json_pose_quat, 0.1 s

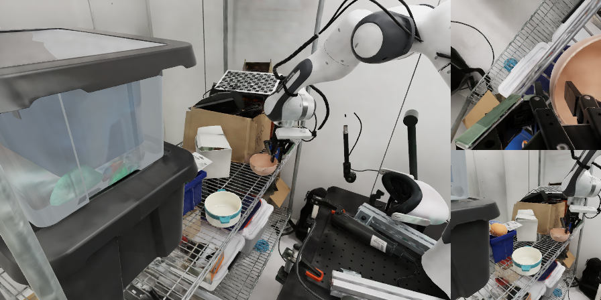R 593 -306 52, 6 7 -100, 69 71 10, 29. Camera 219 621 650, 50 -72 -49, -82 -57 0
{"arm": {"position": [0.593, -0.306, 0.052], "rotation": [0.015, 0.376, 0.925, 0.047], "gripper": 0.029}}

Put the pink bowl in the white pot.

{"arm": {"position": [0.593, -0.305, 0.055], "rotation": [0.016, 0.376, 0.925, 0.046], "gripper": 0.030}}
